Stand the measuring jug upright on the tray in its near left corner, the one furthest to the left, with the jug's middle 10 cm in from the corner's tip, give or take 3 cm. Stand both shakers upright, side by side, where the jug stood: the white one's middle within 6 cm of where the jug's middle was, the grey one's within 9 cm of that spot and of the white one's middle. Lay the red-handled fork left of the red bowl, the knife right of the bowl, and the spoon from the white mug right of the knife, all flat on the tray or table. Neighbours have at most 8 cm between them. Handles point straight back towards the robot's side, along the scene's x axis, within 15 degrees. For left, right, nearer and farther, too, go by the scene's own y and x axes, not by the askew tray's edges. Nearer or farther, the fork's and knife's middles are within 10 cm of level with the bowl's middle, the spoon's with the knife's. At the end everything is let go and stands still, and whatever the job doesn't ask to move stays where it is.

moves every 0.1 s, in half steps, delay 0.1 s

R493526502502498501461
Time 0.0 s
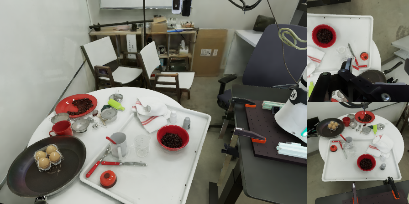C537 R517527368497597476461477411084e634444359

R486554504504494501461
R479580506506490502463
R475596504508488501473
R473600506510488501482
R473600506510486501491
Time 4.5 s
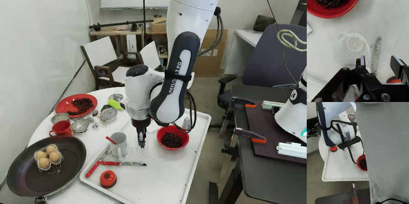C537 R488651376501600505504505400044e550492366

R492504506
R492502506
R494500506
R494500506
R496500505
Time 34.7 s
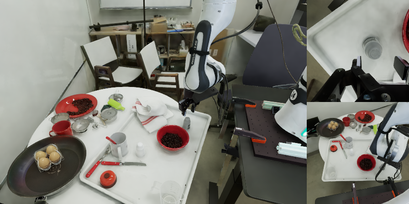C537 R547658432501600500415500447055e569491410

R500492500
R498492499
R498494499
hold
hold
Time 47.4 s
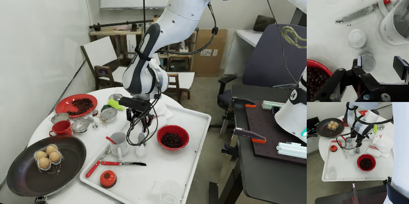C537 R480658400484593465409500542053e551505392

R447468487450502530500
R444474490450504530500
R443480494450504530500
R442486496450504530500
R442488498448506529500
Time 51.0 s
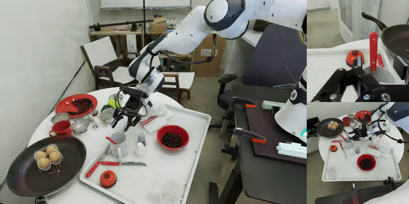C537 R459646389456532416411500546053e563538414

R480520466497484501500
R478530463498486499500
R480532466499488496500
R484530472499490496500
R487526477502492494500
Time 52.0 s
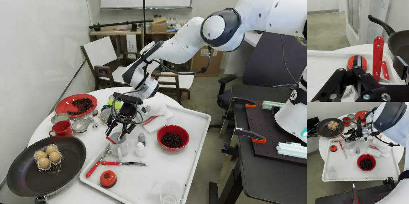C537 R455650380463530412408498538053e560547407

R494514487
R494512492
R497510497
R496508499
R496508499
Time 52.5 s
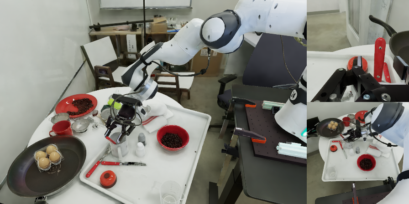C537 R454650378463529412407498538053e559548406

R496508499
R498508499
R499506497
hold
hold
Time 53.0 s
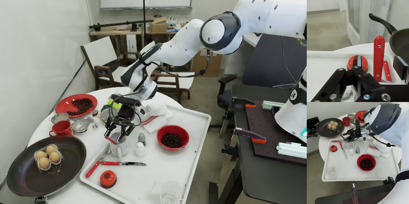C537 R454652378464531412407500538053e559549405

hold
hold
hold
hold
hold
R502498501499500502460
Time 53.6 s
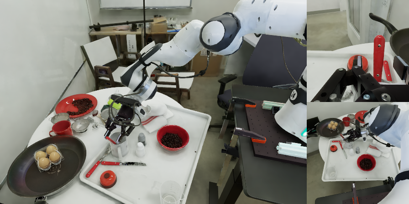C537 R454652378464531412407501538053e559549404

R502498501499500502460
R502498501499500502460
R502498501499500502460
R502498501499500502467
R502498501499500502477
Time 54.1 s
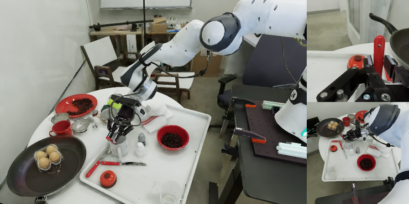C537 R454652378464531412407501538016e559549404

R500498500499500502484
R500500500499500502484
R500500500499500502484
hold
hold
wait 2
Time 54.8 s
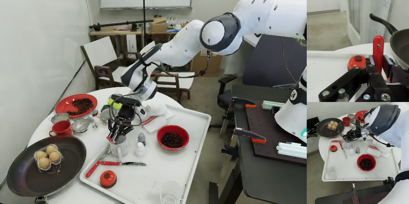C537 R454651378464530412407500538016e559548405

R498484499
R496468499
R497436495
R499410491
R501376490
R506354487506498496490
R525358496515496499490
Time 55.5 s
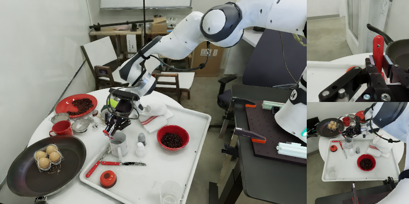C537 R451637378463526411407499538016e559537408

R545370504523494501490
R576418519534490507490
R597462530542488512490e528340509
R611502539546484515490e528368503
R618524543549480516490
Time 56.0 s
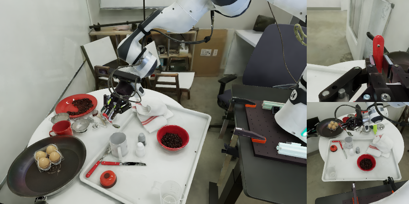C537 R457622382465536413406485532016e561515412

R612532543549478516490
R608532544549476516490
R605530545549474516490
R603530547549472516490
R602528549547472516490
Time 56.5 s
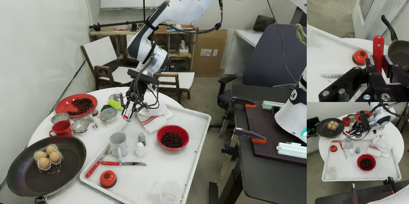C537 R474629390469552420407466514016e565504413

R601528550547470516490
R601526550547468516490
R601526552547466516490
R599524552546466513490
R596522553544464513490
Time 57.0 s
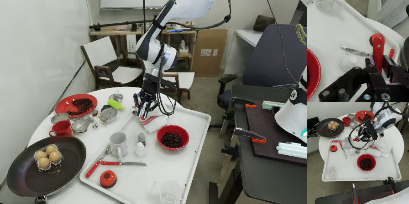C537 R489637399475567430411455489016e568497413

R596522553544462513490
R596522555542462512490
R594520554543462510490
R594520554543460510490
R593518556541458509490
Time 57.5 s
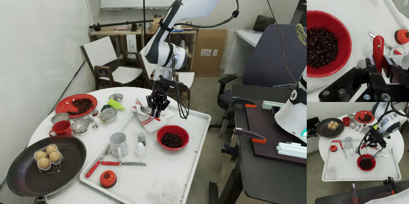C537 R504644408483579442421454460016e570494413

R591518556541458509490
R591516557540456507490
R589516557538456506490
R587516556538454506490
R584516557537454504490
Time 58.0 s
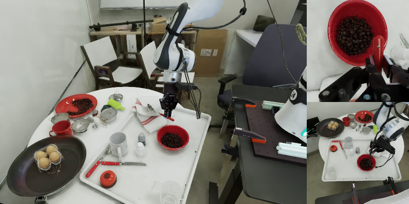C537 R520651417491589455436460434016e571492414

R584516557537454504490
R582514559535452501490
R580514558535452501490
R578516557535452501490
R576518557534450499490
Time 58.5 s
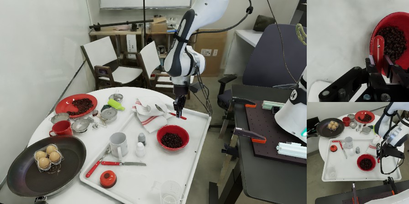C537 R536658427499595470457473414016e571492414

R574522556532450498490
R572526556531450496490
R570530557531450496490
R566534556529450495490
R564538555529450495490
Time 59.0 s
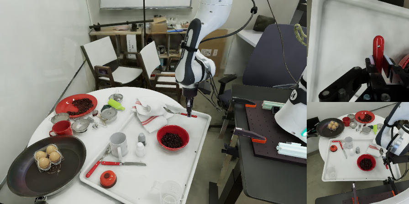C537 R552664435509599485481487403016e569496414

R553548551525456494490
R541552543523462495490
R522544535518470497490
R501542530515478501490
R487538525510484501490
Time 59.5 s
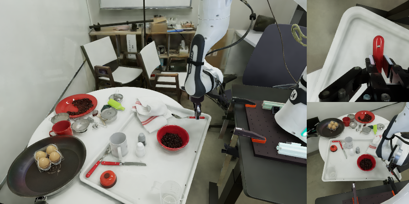C537 R563673440515599496499496400016e565504414

R479534525509488503490
R477530524509490503490
R478522522509492503490
R479518520509492503490
R479514520509492505490
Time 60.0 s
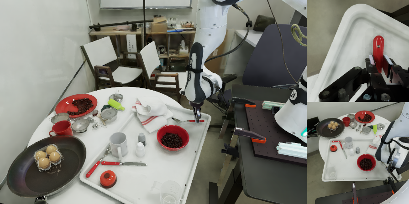C537 R563679440516599496501496400016e564510414

R479514518509492505490
R479514518507492504490
R480514516507492504490
R479508518507494504490
R480502516507494504490
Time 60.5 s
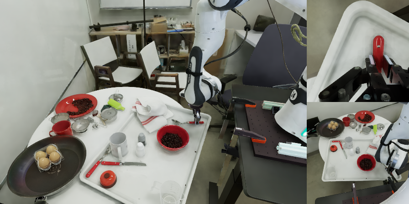C537 R563682441516599497502497400016e563513415

R480500516507494504490
R480500516507494504490
R480500516507494504490
R480500516507494504490
R482500515507494504490
R488500511506496502490
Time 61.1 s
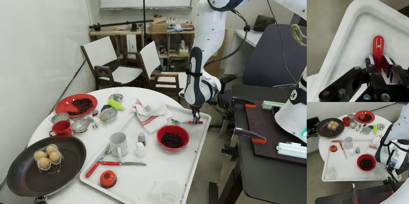C537 R561682442514599499504498400016e563514414

R494500504
hold
hold
hold
hold
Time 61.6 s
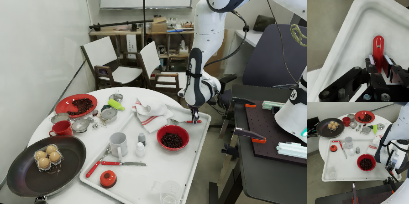C537 R560682443514599501505500400016e562514414

hold
hold
R503500499500502500514
R503498499498500499508
R503498499498500499508
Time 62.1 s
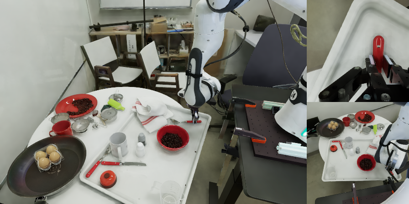C537 R560682443514599501504500400022e562514414

hold
R500462500
R499430502
R479402487499500502500
R462382468
